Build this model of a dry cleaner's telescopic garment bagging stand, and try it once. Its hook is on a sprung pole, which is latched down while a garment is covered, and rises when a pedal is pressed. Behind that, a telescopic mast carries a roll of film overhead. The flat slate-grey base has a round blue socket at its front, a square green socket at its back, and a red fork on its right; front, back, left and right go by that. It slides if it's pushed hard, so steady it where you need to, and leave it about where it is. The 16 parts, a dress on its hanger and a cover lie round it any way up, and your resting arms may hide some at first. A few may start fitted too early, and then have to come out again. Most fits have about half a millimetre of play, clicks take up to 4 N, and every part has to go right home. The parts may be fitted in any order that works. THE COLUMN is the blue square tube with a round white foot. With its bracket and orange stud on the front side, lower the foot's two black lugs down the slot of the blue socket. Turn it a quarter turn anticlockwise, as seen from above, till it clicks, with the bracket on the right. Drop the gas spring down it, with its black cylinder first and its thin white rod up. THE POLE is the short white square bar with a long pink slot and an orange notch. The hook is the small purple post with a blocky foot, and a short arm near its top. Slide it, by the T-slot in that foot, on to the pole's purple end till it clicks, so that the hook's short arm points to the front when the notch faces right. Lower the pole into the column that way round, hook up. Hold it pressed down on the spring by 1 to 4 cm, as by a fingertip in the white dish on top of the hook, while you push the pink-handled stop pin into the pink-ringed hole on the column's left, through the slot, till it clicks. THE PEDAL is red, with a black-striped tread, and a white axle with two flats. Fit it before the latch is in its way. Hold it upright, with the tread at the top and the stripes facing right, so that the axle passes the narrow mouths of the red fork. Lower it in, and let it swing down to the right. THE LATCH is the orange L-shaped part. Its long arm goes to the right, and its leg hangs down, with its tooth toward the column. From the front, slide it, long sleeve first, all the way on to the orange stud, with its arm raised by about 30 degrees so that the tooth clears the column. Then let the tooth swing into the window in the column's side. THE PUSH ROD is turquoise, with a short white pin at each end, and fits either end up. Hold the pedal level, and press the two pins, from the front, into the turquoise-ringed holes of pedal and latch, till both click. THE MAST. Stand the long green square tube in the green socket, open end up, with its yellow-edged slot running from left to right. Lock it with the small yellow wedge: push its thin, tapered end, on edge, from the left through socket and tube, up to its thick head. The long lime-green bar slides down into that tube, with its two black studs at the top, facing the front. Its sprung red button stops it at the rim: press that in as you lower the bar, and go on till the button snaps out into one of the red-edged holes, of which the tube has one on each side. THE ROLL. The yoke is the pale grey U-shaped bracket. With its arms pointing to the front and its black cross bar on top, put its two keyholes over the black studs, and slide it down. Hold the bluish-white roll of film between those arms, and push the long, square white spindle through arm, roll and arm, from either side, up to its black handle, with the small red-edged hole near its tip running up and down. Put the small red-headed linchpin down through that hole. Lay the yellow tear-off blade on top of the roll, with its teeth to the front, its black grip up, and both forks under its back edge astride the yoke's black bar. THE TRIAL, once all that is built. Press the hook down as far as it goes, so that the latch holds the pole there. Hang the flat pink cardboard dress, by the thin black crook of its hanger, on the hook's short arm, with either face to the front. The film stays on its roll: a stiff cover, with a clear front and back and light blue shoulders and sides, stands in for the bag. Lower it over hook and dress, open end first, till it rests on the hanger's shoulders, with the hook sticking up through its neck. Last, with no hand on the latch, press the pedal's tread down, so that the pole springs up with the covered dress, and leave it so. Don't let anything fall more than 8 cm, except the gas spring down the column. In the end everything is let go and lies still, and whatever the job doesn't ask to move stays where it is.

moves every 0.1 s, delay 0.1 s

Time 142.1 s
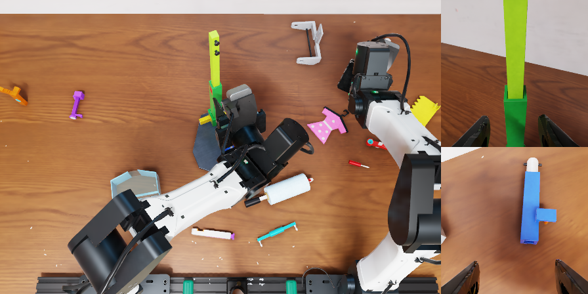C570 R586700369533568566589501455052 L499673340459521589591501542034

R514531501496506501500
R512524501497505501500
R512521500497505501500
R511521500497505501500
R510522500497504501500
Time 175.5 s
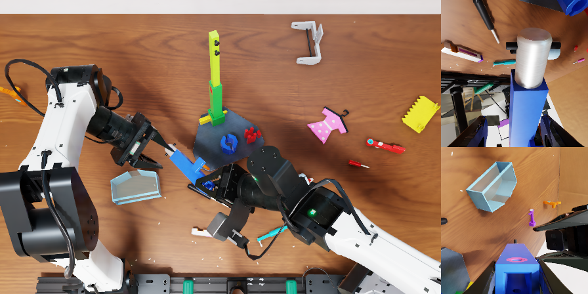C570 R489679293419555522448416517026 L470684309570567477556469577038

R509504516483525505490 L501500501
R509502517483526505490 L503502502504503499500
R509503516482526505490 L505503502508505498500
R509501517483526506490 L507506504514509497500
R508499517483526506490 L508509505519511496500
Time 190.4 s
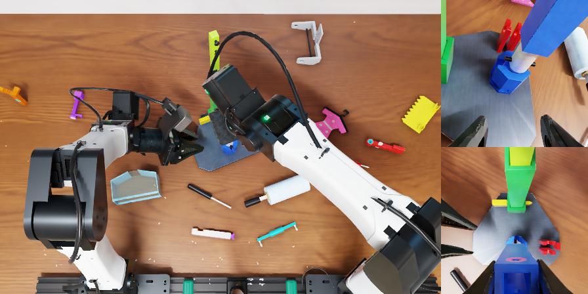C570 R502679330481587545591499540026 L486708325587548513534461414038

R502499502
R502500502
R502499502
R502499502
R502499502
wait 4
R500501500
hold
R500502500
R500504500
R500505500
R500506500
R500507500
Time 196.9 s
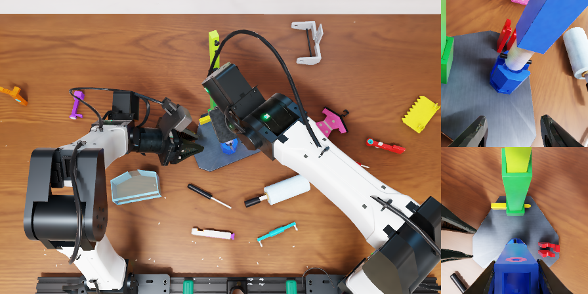C570 R502678331481586547592499539026 L486708325587548513534461414038

R503509497
R504511496
R504511496498499498490
R505510496498500498490
R504509496
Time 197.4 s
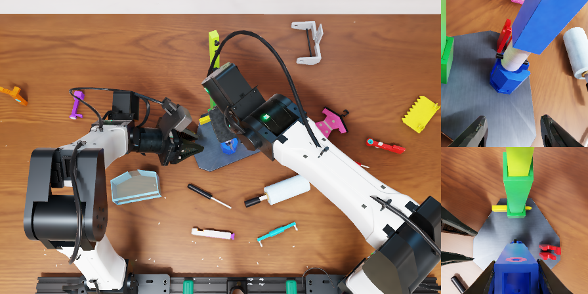C570 R502678331480586547592499539026 L486708325587548513534461414038

R504509496498499498490
R504506497
R503505497
R503505496
R502505497
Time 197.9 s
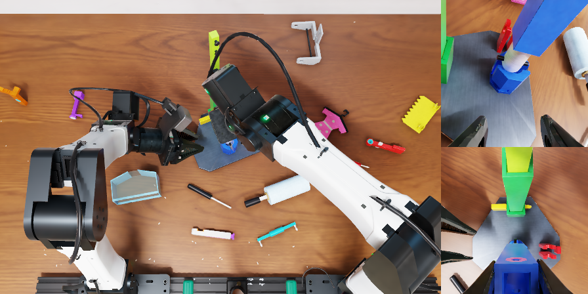C570 R502679331481586547592499539026 L486708325587548513534461414038

R501502498
R500498499499500500490
R501498499
R501497498499500499490
R501497498
R501496498499500499490
R501496499
R501496499
R501496500
R501496499
R499496501
R498495502
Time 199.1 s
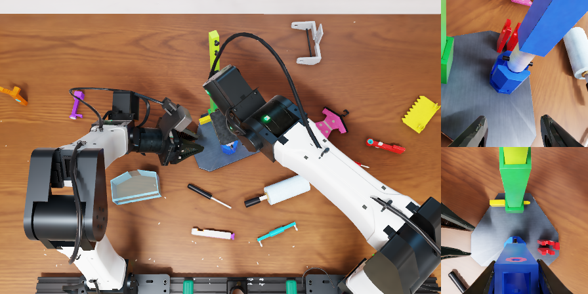C570 R503679330482587546592499539026 L486708325587548513534461414038

R498495503
R498496502
R498497503
R498497503
R498497503
R498497502
R498497502
R498497502
R499497502
R499497501
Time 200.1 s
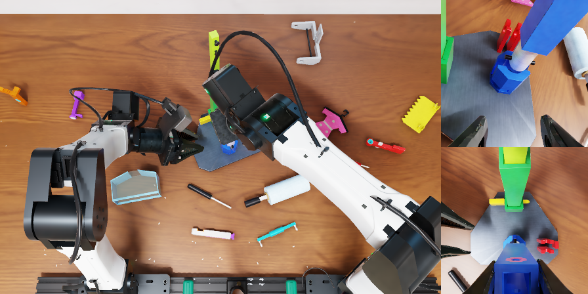C570 R503679330482587545592498539026 L486708325587548513534461414038

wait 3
R500500500500500500490
R501502500
R500503500
R500504500
R502506500
R503508501
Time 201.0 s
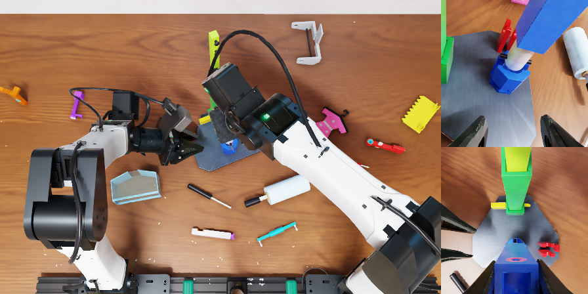C570 R502678331481587547592499539026 L486708325587548513534461414038

R503509501
R503510499497500498490
R503511498497500498490
R503509498497500498490
R503507498
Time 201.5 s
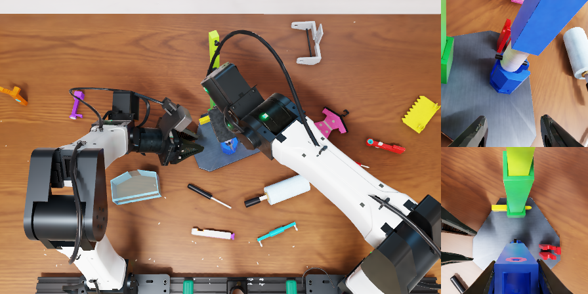C570 R501679332481586547592499539026 L486708325587548513534461414038

R503507498
R503506498
R503505498
R503505498
R503505498
R503505498
R502505498
R502505498
R502504499
R500500500500500500490
R499496501
R500494499
R501492498
R499492500
R500492500501500501490
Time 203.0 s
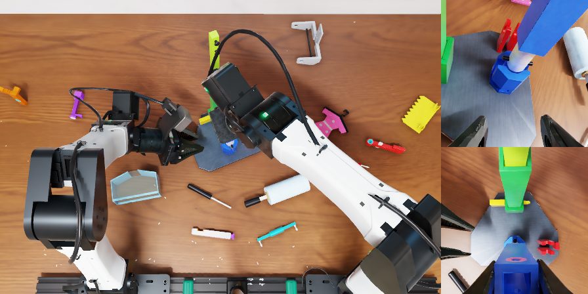C570 R502679331482588545592499539026 L486708325587548513534461414038

R499493500
R499495500
R499495500
R499496500
R500497499
R500497499
R500497499
R500497499
R500497499
R500497499
R500497499
R500497499
R500497499
R500497499
R500497499
R500497499
R500498500
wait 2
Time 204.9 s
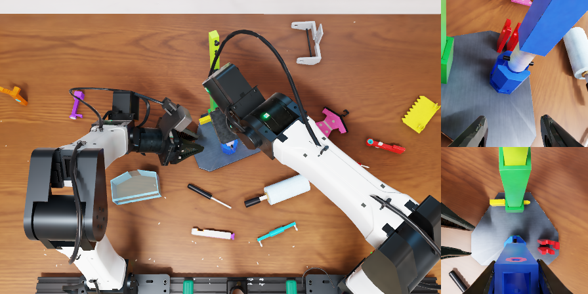C570 R503679330482587545592499539026 L486708325587548513534461414038

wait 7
R499499500
R499499501
R499499501
R498499501
R498499501
R499499501
R499499501
R499499501
R499499501
R499499501
hold
R499499501
R499499501
R499499501
R499499501
R499499501
hold
hold
hold
hold
hold
R500502501499499499490
R500503501
R498505501
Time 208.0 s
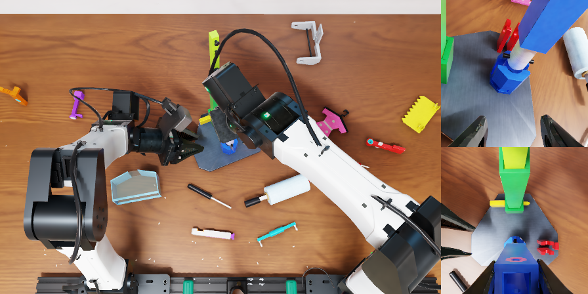C570 R503678331482587545592499539026 L486708325587548513534461414038

R498508501
R498509501498499499490
R499509501
R498507501
R498505501
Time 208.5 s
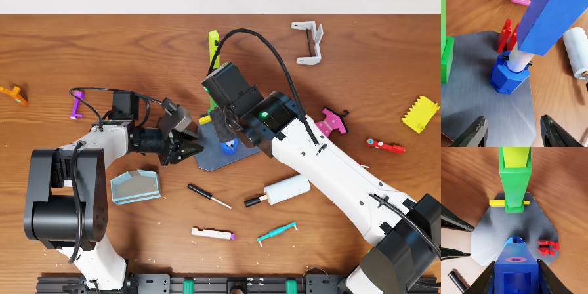C570 R502679331482588545592498539026 L486708325587548513534461414038

R498505501
R499504501
R499504500
R499504500
R499504500
R499503500
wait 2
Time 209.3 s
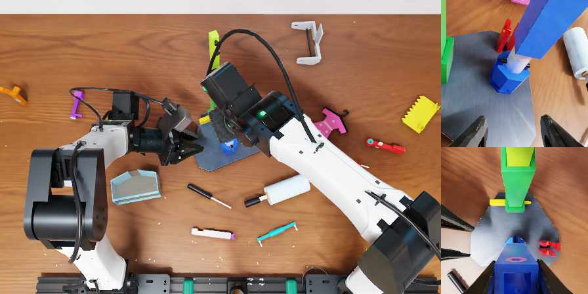C570 R502680331483588544592498540026 L486708325587548513534461414038

hold
R501501499
R501502499
R500504497
R500506496501500501490
R500509496
R501509495
R501507496
R501507496
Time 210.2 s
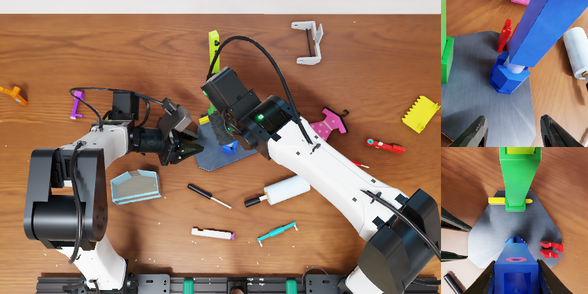C570 R502684331482588544591498540026 L486708325587548513534461414038

R501504496
R501506496
R501507497
R501509497
R500509497
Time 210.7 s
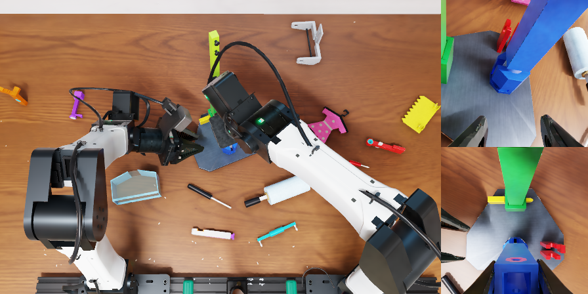C570 R502687331482588545591498540026 L486708325587548513534461414038

R500508497
R500505497
R500504497
R500504497
R500504497
R500504497
R500504497
R500504497
R500504497
R501504496
R501504496
R502504495
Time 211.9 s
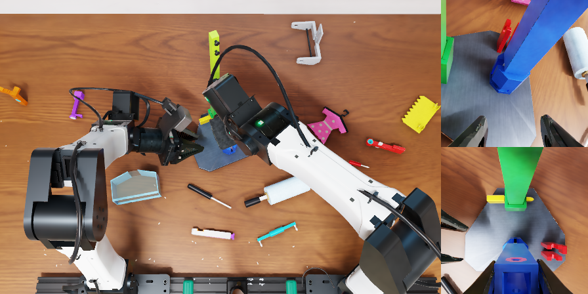C570 R502688331482588545591498540026 L486708325587548513534461414038

R502504495
R502504495
R502503495
R502503495
R502503495
R502503495
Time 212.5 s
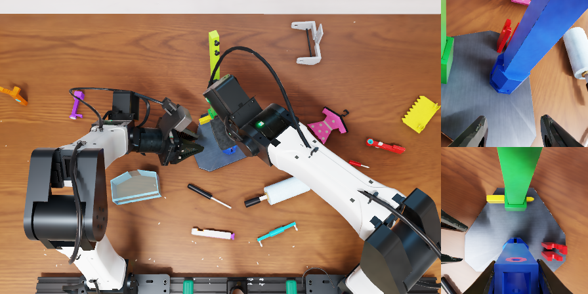C570 R502688331481587545591499540026 L486708325587548513534461414038

R502502496
R503502497
R503502498
R502502498
R502502498
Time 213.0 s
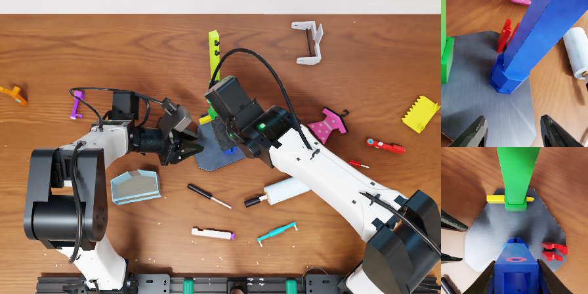C570 R502688330481587546592499540026 L486708325587548513534461414038

R502502498
R502502498
R502502499
R502502499
R502502499
R501502499
R501502498
R501502499
R501501499
R501500501500499500490
R500499503501498500490
R499499502501494500490
R498500501500491500490
R498500501500488500490
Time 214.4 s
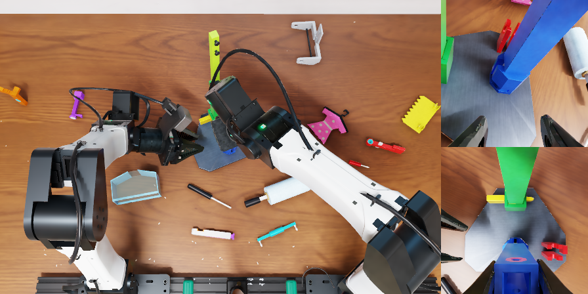C570 R502688330480587546591499542026 L486708325587548513534461414038

R499500501500486500490
R499500501500486500490
R498500501500485500490
R498500501500485500490
R498500501500485500490
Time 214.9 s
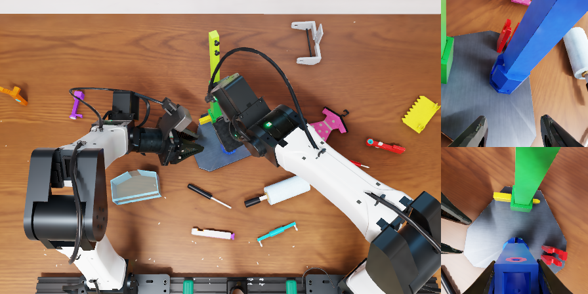C570 R502688330475587543585499553026 L486708325587548513534461414038

R498500500500485500490
R498500500500484500490
R499500501500484500490
R499500501500485500490
R499500501500485500490
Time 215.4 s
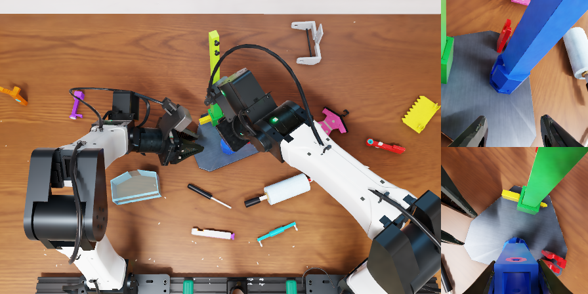C570 R502688330469587538576499565026 L486708325587548513534461414038

R498500501501485500490
R498499501501485500490
R498500501500485500490
R498499502500485500490
R498499503500485501490
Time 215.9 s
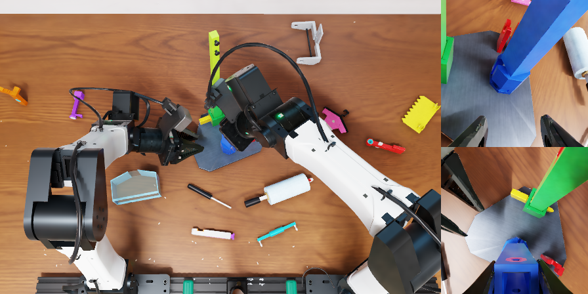C570 R502688330463587533565498576026 L486708325587548513534461414038

R498499503500485500490
R497499503500485500490
R497499503500485500490
R498499503500486500490
R498499503500486500490
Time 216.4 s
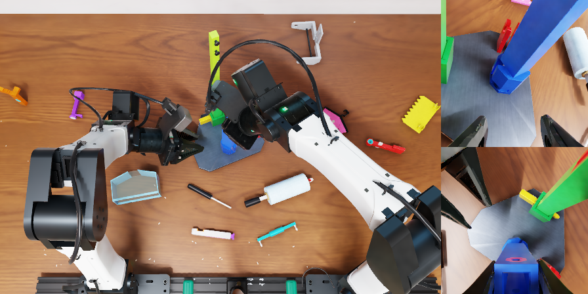C570 R502688329458587527552498585026 L486708325587548513534461414037

R498499503500486501490
R498499503500485501490
R498499503500485500490
R498499503500485500490
R498499503500486500490
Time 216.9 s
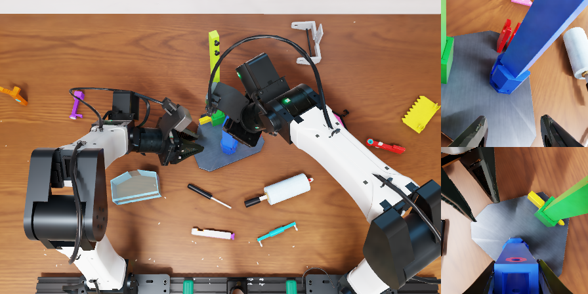C570 R502688329455587520538498592026 L486708325587548513534461414037

R498499503500486501490
R498499503500486501490
R498499503500485501490
R498499503500485501490
R498499503500485501490
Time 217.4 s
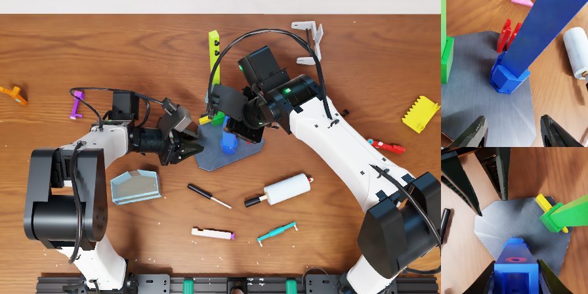C570 R502688329453587513523498597026 L486708325587548513534461414037

R498499503500486501490
R498499503500486501490
R498499503500486501490
R498499503500486502490
R498499503501486502490
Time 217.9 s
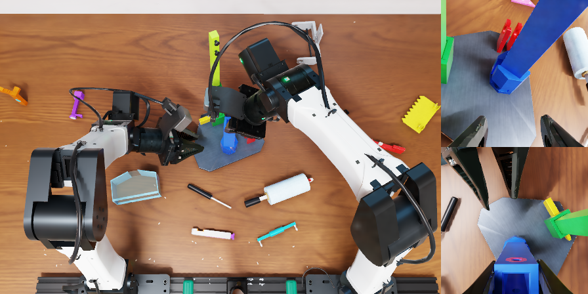C570 R502688329452588505508499600026 L486708325587548513534461414037

R498499503500486502490
R498499503500486502490
R498499503500486502490
R498499503500486502490
R498499503500486502490
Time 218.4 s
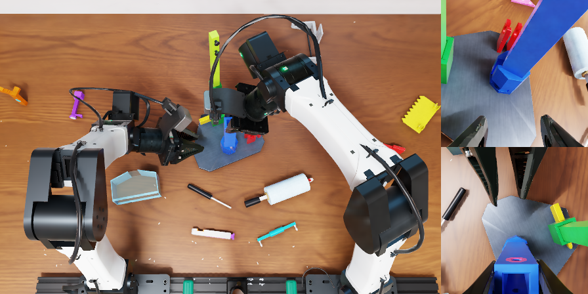C570 R502688329452588497492499600026 L486708325587548513534461414037

R499499502500486502490
R499499502500487502490
R499499502500487502490
R499499502500487502490
R499499502500486502490
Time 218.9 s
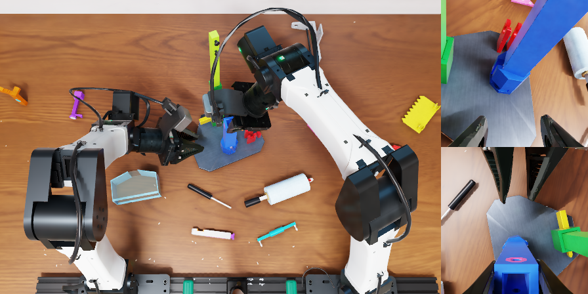C570 R502688328454588489477499597026 L486708325587548513534461414037

R499499502500487502490
R498499502500487502490
R498499502500487503490
R499499503500488503490
R499500502500490503490
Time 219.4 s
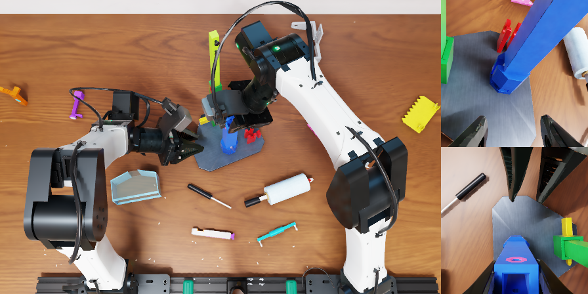C570 R502688328456588482460499592026 L486708325587548513534461414037

R498500502500492503490
R498500503499494502490
R498499503500496502490
R497500503500497503490
R498500503500497503490
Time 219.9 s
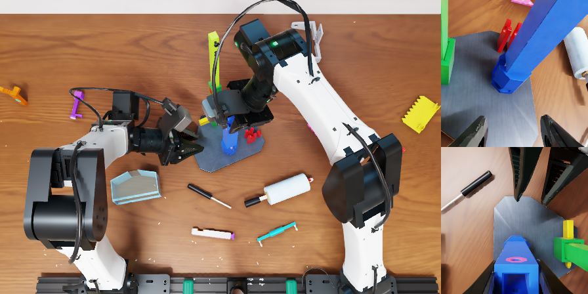C570 R502688328458588479457500590026 L486708325587548513534461414037

R498500503500497503490
R497500503500497503490
R497499502501498502490
R497499502
R497500502
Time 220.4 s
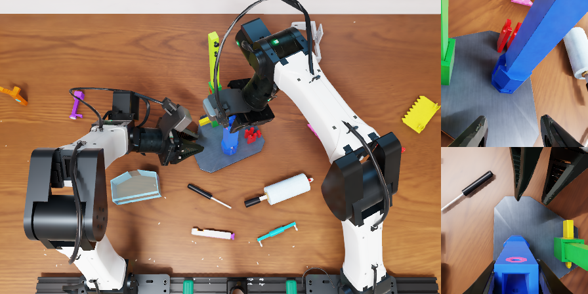C570 R503688328457588478456501590026 L486708325587548513534461414037

R497499502
R497500501
R497499501
R497500501
R498500500
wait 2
R499500500500500500514
R501500500500500500512
R501500500500500500510
R502498500499503498500
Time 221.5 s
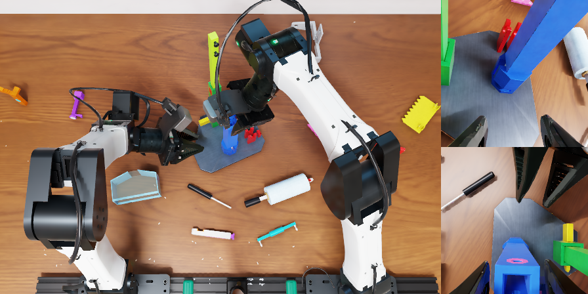C570 R502689328456587477452499588038 L486708325587548513534461414037

R502498500499505498500
R502498501499506497500
R503498501499506497500
R503498500498506497500
R503498500498506497500
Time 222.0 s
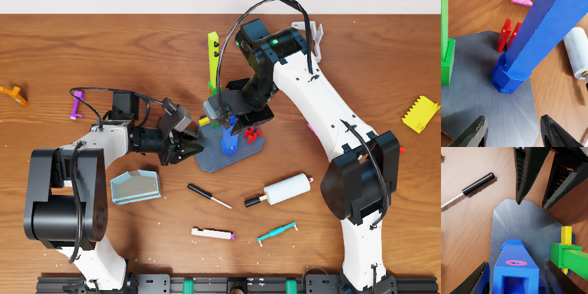C570 R502689328456587477451498587038 L486708325587548513534461414037

R503498501499505497500
R503499501499504497500
R502498501500503498500
R501498501
R501498501
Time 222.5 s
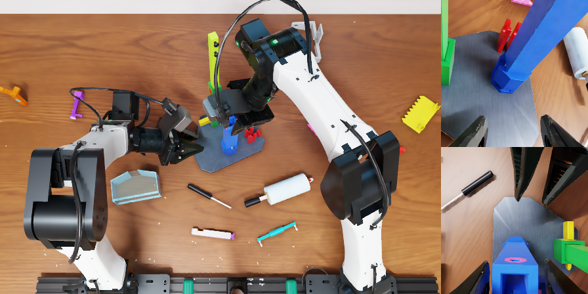C570 R503689328457587477455501589038 L486708325587548513534461414037

R500497500
R500497500
R500497500
R500497500
R500497500
R500497500
R500497500
R500497500
R499497500
R499497500
R500498500
R500498500
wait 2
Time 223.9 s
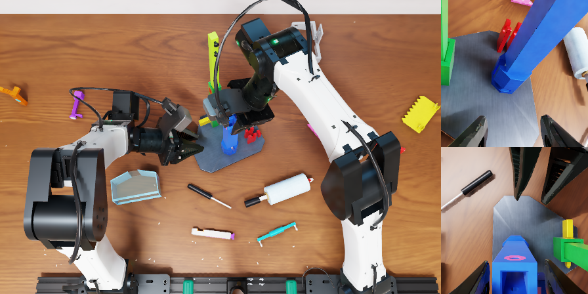C570 R503689328457588478455501590038 L486708325587548513534461414037

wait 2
R502499501 L499499494500501502500
R505496501 L499498488500503504500
R507490503 L499496475501506510500
R509486505 L499492466505509515500
R509487508 L499493460507512519500
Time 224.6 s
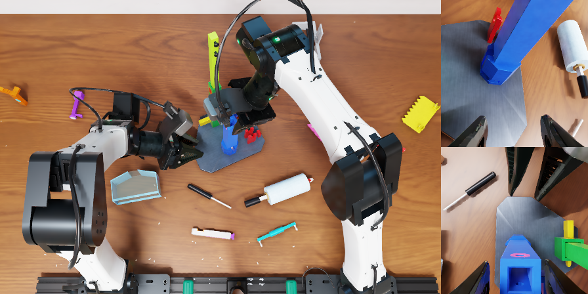C570 R503686328457588478454501589038 L486707320585552508533459415037

R509492509 L498498459507513521500
R507500506 L496504460507514523500
R504506505 L495506462507515523500
R503510504497501498500 L494507465507515523500
R503510504497501498500 L493508468507515523500
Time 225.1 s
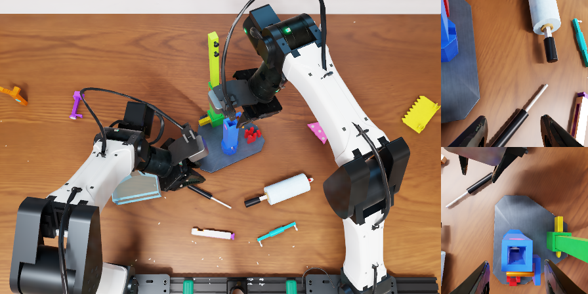C570 R505680329456588480454497589038 L487704304570571497526471408037

R503511504497501498500 L493509470507515523500
R503513504497501498500 L492509473507515523500
R503513503497501498500 L491509476507515523500
R503510502 L491509480507515523500
R502505501 L491508485508515522500
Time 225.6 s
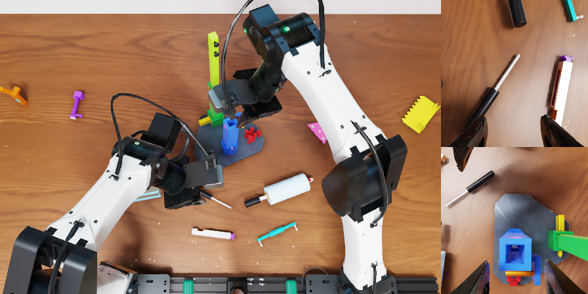C570 R505681330457588479455499589038 L488705292548587489511482402037

R501503500 L492506490509515522500
R501502500 L494503497511515521500
L496501503512516520500
L498500508513516519500
L498502509512516519500
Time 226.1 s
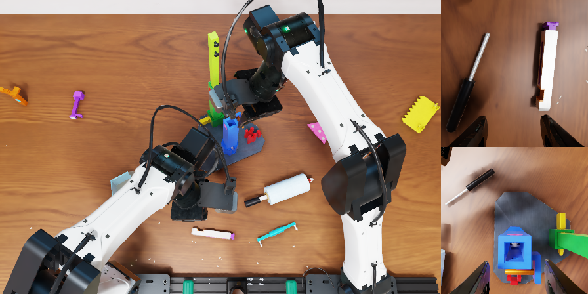C570 R506682330457588479455500589038 L488707285520597490491492401037

L499504512511516520500
L500504515511517520500
L502504519511517519500
L503503521512518519500
L500502518509513514500
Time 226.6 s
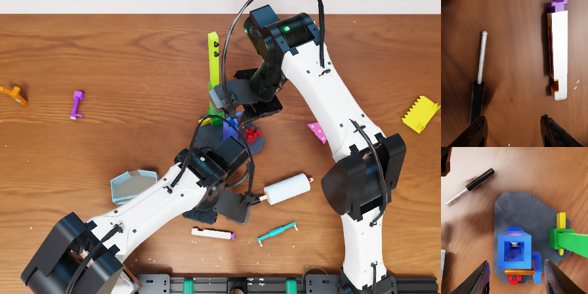C570 R506682330457588479455500589038 L491710288497600498470497405037

L500501517508510512500
L500500516507508510500
L503501516507509509500
L502501514506508509500
L501500513505507507500
